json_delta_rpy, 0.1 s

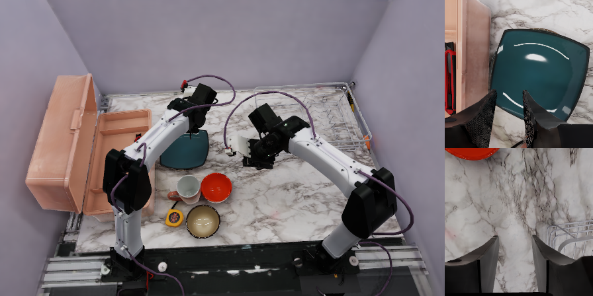R 293 -102 155, 16 39 -91, 98 0 18, 40. L 437 158 168, 62 36 -70, 16 -93 -34, 33. Camera -154 17 924, 55 -1 -84, -3 -100 -1

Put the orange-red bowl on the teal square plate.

{"right": {"position": {"x": -6.9, "y": 8.3, "z": -1.8}, "rotation": {"roll": -0.1, "pitch": -0.1, "yaw": 1.6}, "grip": 0.45}, "left": {"position": {"x": 0.1, "y": 0.3, "z": -0.6}, "grip": 0.35}}
